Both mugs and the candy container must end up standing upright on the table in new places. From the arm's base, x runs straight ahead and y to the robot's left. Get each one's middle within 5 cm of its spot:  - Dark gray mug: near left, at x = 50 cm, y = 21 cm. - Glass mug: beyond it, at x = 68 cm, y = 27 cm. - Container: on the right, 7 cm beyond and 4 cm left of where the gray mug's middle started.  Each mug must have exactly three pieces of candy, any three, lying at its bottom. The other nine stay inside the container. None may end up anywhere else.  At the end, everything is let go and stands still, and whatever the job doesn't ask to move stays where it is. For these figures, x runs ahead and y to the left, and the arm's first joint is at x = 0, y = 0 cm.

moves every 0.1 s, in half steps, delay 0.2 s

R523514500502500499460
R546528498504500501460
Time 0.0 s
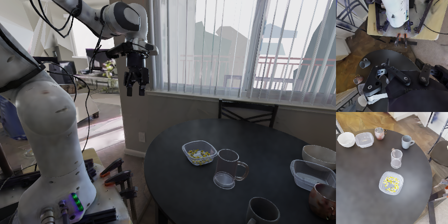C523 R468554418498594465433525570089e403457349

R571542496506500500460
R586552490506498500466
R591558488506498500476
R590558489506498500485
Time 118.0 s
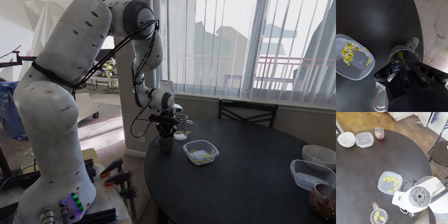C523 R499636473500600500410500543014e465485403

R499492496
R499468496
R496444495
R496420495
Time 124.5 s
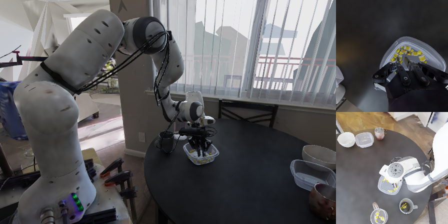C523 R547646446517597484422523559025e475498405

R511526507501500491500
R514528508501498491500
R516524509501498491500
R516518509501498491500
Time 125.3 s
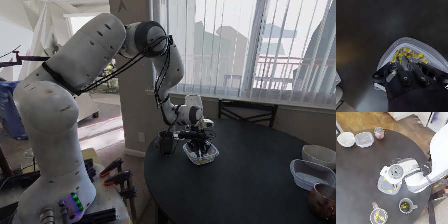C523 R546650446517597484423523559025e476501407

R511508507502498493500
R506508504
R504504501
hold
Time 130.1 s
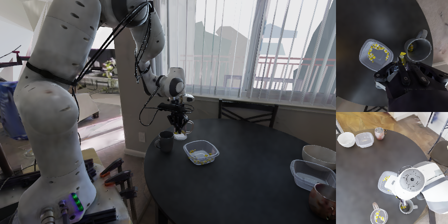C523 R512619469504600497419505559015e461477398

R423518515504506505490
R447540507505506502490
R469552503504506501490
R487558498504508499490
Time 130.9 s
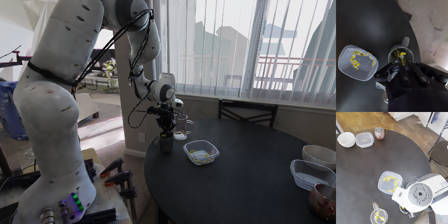C523 R498629472497600499419498558015e461480401

R511526502502506493490
R512524504502506493490
R512522504502506493490
R514522503502504493490
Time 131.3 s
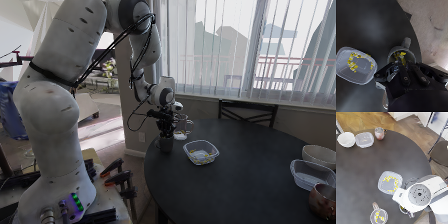C523 R497632472497600500419498559015e463482402

R514522503500504494490
R514516503500504494490
R514510503499504492490
R514506503501504491490
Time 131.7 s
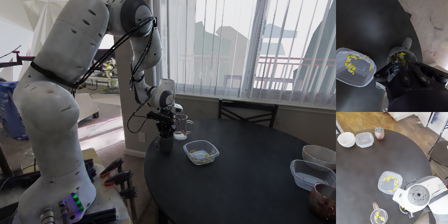C523 R497635472496600500419497559015e463484403

R514504503501504491490
R513502502501504491490
R515502501499504492490
R511502500500504494490
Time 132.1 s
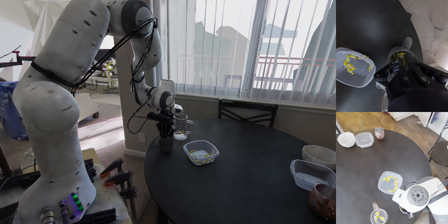C523 R498635473497600500420498559015e463484404

R506502500
hold
hold
hold
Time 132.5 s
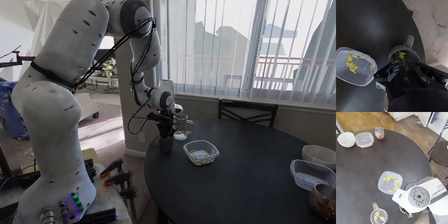C523 R499636473500600500421500561015e463484405

hold
hold
hold
R497498499500500500514
R497498499500500500510
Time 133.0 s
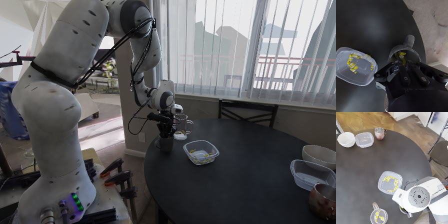C523 R499636473500600500421500561015e463484405

R497496499500500500510
R497494499
R497470499
R497444499
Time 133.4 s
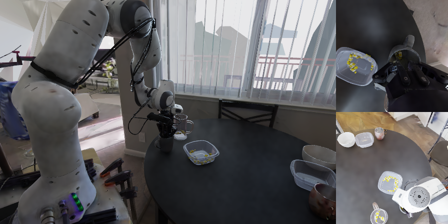C523 R499636473500600500421500561025e462484405

R499418498
R495400493
R505402473496490501500
R513412453496480499500
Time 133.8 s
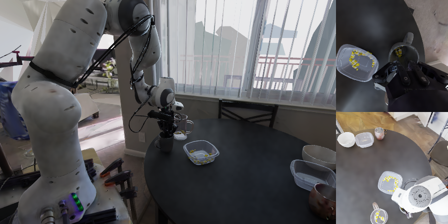C523 R501629475502600501421501561025e461481403

R524440436497466497500
R531464427495458493500
R531480427495452491500
R530488436496448489500
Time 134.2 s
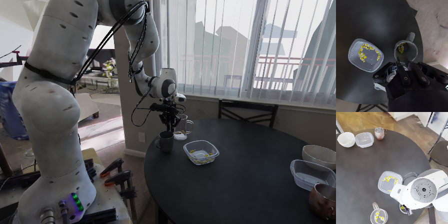C523 R506620470506600500414505551025e459476398

R530494442496448489500
R531498446498448488500
R532502448498448488500
R532504448497446486500
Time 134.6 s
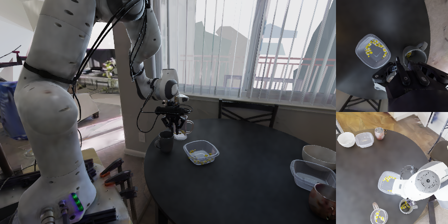C523 R512621463512599500405511529025e460474394

R531510450497446486500
R530516453497446486500
R529524457498450488500
R527528463498454490500
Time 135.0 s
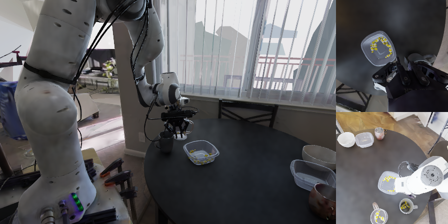C523 R517623456519598502402519503025e461475393

R521528471497462492500
R517526477498468494500
R513522484498474494500
R512518487498478494500
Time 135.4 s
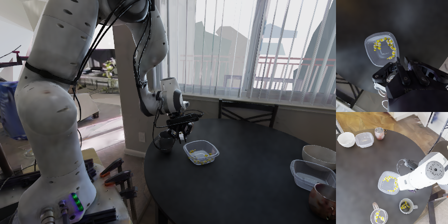C523 R521627451523597506404524484025e464476394

R511514490499482496500
R512512491499484496500
R514512491499484496500
R516512490499484496500
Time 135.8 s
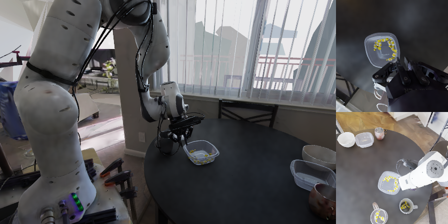C523 R522630449525597507406526477025e465478395

R514510493499486496500
R512506498499490496500
R509504501499492498500
R508500504499494498500
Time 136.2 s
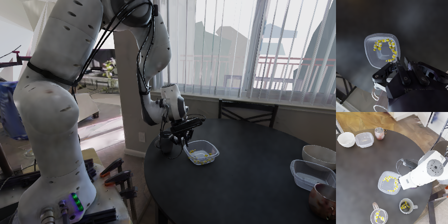C523 R523631447525596508408527472025e466479396

R510498505
R510498503
R510498503
R510498503
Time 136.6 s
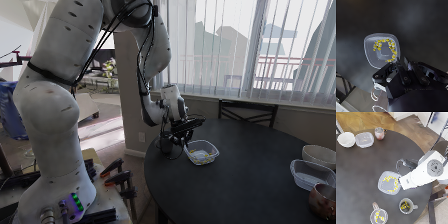C523 R523632448525596508408527471025e466479396

R507500502
R505502502
hold
hold
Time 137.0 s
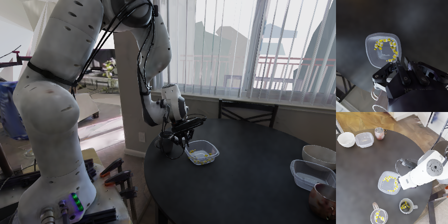C523 R524631448526596509409527469025e466480396

hold
hold
hold
hold
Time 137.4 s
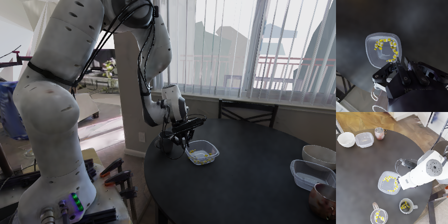C523 R525632448526596509409527469025e466480397

R504520501500500500517
R510536503500500500517
R512548504500500500514
R512552504500500500505
R513546506
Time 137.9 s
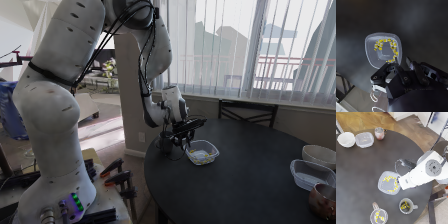C523 R525635448526596509409527469042e467482398

R511538507
R509530507
R508524505
R506522506
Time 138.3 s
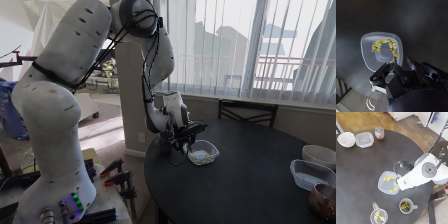C523 R527641448526596509410527467042e469487402

R506522504
R506520504
R503516503
R501510504
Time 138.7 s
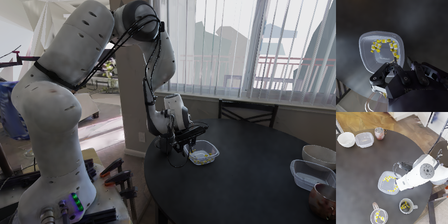C523 R528644448526596509410527467042e470490404

R499504503
hold
hold
hold
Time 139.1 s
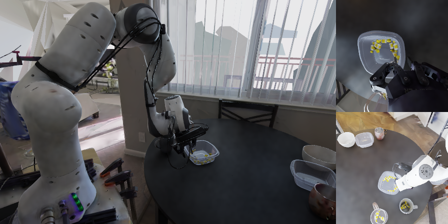C523 R528645449526596509410528467042e470491405

hold
hold
hold
hold
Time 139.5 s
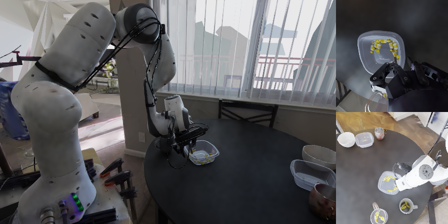C523 R528645449526596509409528469042e470491405

hold
R499502498500500500460
R499502498500500500460
R500500500500498500461
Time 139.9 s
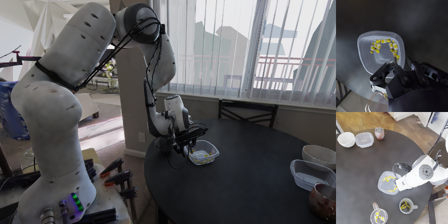C523 R528645449526596509409528469039e470491405

R500500500500498500471
R500500500500500500481
R500500500500500500484
R500500500500500500484
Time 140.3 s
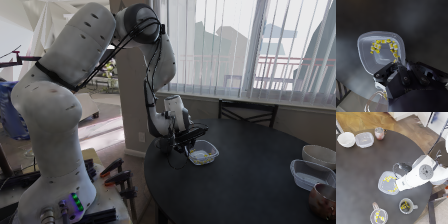C523 R528645449526596509409528469017e470491405

R500500500500500500484
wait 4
R500486500
R500470500
R500456500
R500440500
R497448497
R493458488
R489472483
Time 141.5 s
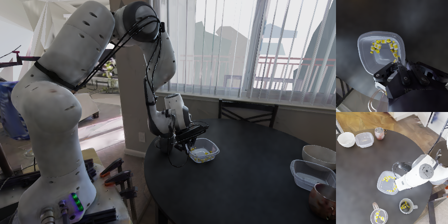C523 R529641451527596510409529470017e470489403

R487482481
R486484484495498504490
R486484486
R491484488
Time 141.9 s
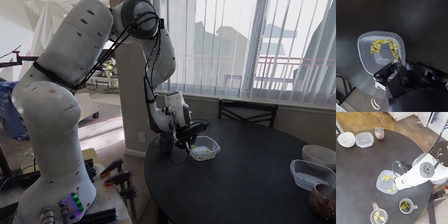C523 R529639450527596510409529470017e470487401

R495486491
R498492494
hold
hold
